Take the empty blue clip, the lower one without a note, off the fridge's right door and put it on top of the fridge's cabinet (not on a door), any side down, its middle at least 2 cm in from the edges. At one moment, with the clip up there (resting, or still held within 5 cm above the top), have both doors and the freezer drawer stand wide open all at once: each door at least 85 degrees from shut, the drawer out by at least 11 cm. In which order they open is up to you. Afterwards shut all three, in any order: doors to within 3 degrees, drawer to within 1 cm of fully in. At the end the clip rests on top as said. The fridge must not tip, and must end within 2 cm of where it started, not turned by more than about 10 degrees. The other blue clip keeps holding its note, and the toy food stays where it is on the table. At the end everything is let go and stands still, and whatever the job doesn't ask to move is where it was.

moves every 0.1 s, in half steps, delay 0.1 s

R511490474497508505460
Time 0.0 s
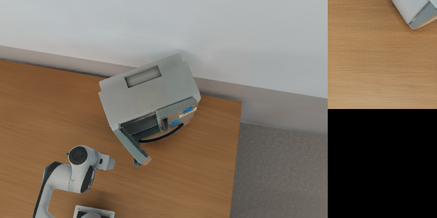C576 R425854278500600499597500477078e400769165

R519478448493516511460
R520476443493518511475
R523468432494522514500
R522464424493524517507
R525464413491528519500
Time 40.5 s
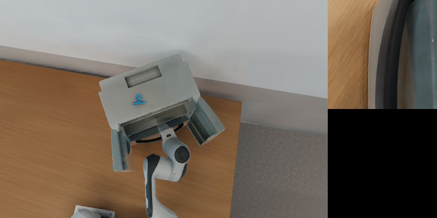C576 R505884304475592532469462587044e482820175

R507506502
R508502504
R505500503
hold
hold
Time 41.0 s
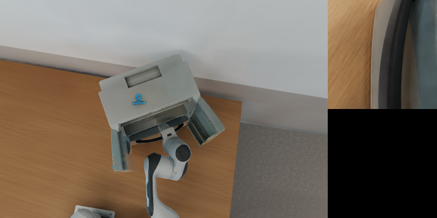C576 R506884305475592530469463587044e482821176

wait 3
R497512505
R495522512
R492526521
R490524528
R491520532
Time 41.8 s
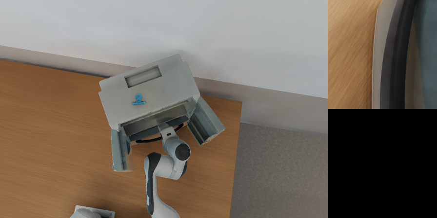C576 R505888306474592529468464587044e483822178

R494516533
R498516526
R501518516504506499500
R500522515504506499500
R499522511504506501500
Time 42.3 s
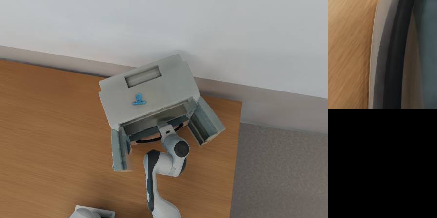C576 R505891308475593528467464587043e484824180

R499518511504506501500
R500516508504506501500
R501514504504506499500
R503512503504506499500
R501508504504504499500
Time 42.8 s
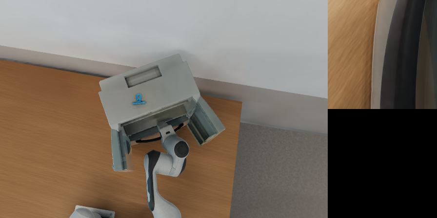C576 R505895308474592528467464587043e484825180

R501502504504504499500
R501502504
R501500504
hold
hold
hold
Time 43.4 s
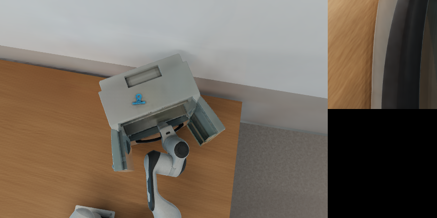C576 R505895308475592529467463587043e484826180

hold
hold
R496498499
R496498499
R506498471
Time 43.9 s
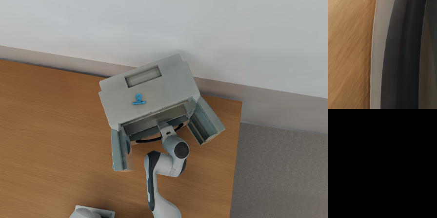C576 R505895308475592530468463587043e484826179

R518498442
R519498440
R526498421
R530498409
R530498409
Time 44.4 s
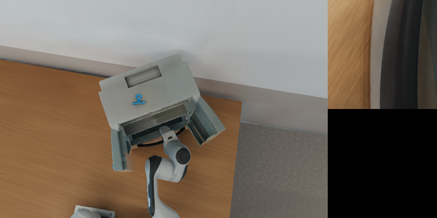C576 R509895299476592532470462587043e482825172

R531498406
R529496411
R526496421
R522496430
R518496442496496501500
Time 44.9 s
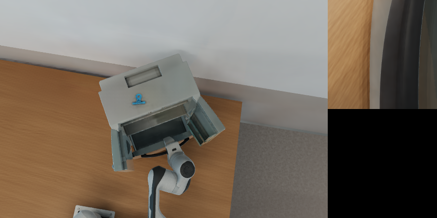C576 R513895288476592533470461587043e479825164

R516496449496496501500
R513496456494496502500
R513496460494496502500
R511496461494496502500
R511496461497494503500
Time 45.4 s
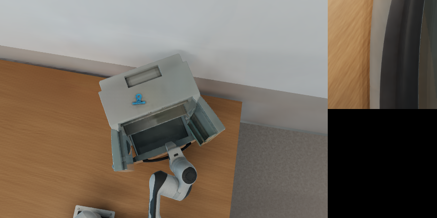C576 R514896283477592533470461587043e477825160

R512496458497494503500
R510496463497494503500
R508496470495494504500
R505496475495494504500
R504494480495494504500
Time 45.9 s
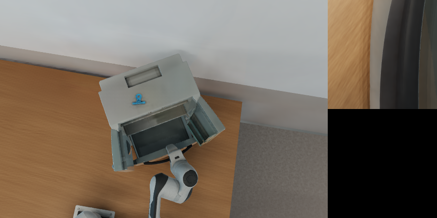C576 R515896280477592533470461587043e476825158

R504496480495494504500
R504496480495494504500
R503496482497496503500
R502494487
R502496493
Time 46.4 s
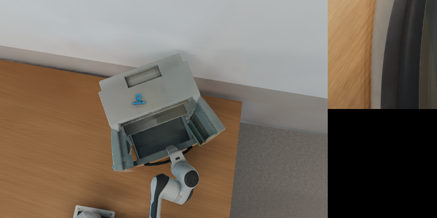C576 R516895278475592531469462587043e475825157

R501496497
hold
R501498504
R501498504
R501498504
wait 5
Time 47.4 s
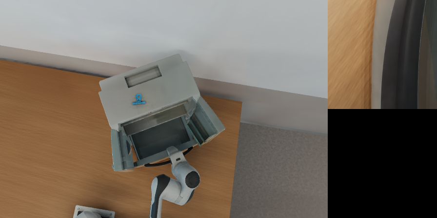C576 R516895278475592530468463587043e476824159

R499500504
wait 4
R491500530
R481500558
R479502559
R473502575
R473504582
R474506577
R476506577
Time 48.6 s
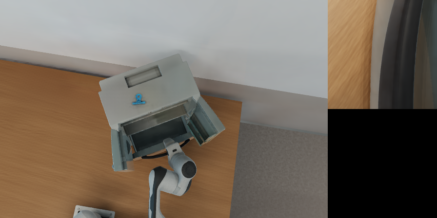C576 R511894290474592530468463587043e479824166

R478508570
R482508562
R487510552
R490510541
R494510533
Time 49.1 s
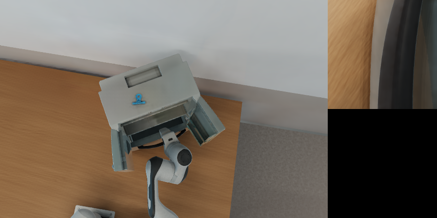C576 R507894302473592530468462587043e483825175

R496510526
R497510524
R496510522
R496510522
R496510522
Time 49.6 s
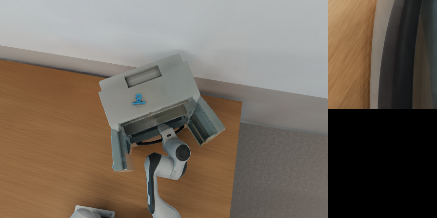C576 R505894306473592530468463587043e484825178

R500510519
R500510513
R502510508
R504510505
R504510505
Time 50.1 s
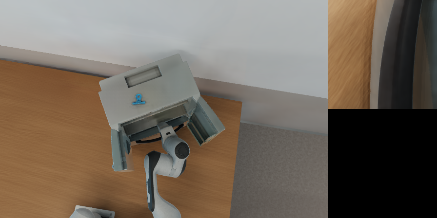C576 R505894308474592530468462587043e484825180

R504510505
R503510503
R501510502
R500508500
R497504499
hold
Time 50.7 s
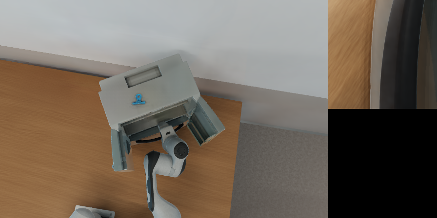C576 R505895308476592530469463587043e484825180

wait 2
R498480494
R500462492
R502442487
R502428480499502504500
R499420469500510515500
R497420457501518523500
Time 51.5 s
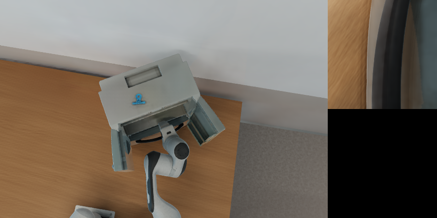C576 R507887308476591533471461587043e483824177

R497416444501526531500
R497412436501532537500
R498408434504534541500
R496404434505536542500
R503398434507536544535
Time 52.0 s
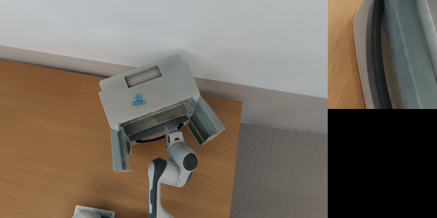C576 R510870299467584544502454589050e479822167

R506392433509536543535
R518384429511536543521
R525378425513536542500
R534372422515536541500
R540368420515536541500
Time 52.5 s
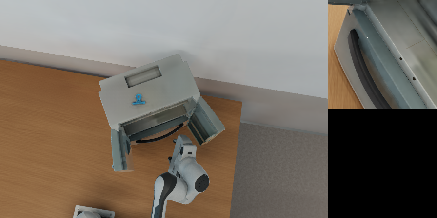C576 R517850287463572559536453581078e473820156

R549366430516534543500
R552368440516534545500
R558374459517530547500
R562380476516526550500
R565388499514522552500
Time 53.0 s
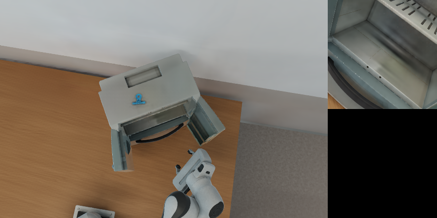C576 R529828277464557574566460563078e470820152

R569394518515518554500
R570400537515514554500
R574404548515512556500
R577408551515512556500
R581412550515512556500
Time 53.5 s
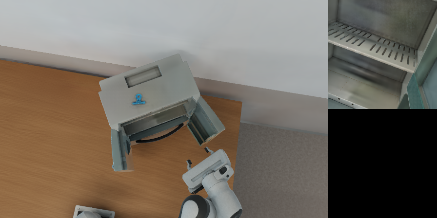C576 R543812285461539583585480549078e476820163

R584412547515510556500
R585410545515510556500
R585410543515510554500
R583408543517512553500
R555412550513508542500
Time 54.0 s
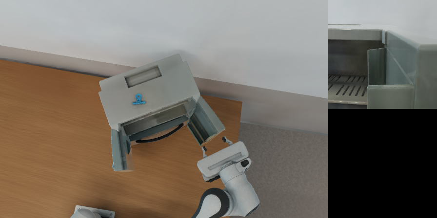C576 R558799295462520590592506538078e483820180

R529418554511504530500
R502444554508498518500
R483464552507496510500
R468478531506496505500
R458488513505498503500
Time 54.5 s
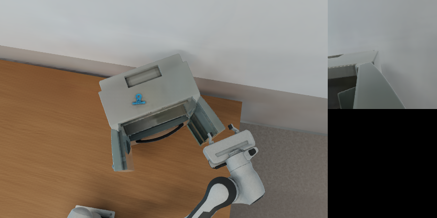C576 R558794307461514591592515537078e484820189

R442490481501496497500
R424490457498494492500
R409490438495490489500
R401490430491488484500
R401492437488488483500
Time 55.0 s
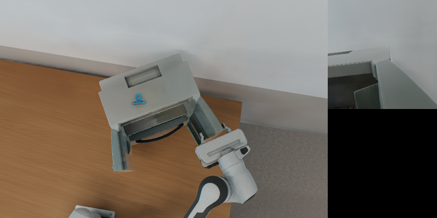C576 R547794301458519589591512540078e482818180

R394496449487488479500
R389500459485488478500
R391502467485488478500
R388502478485488478500
R387502487484488476500
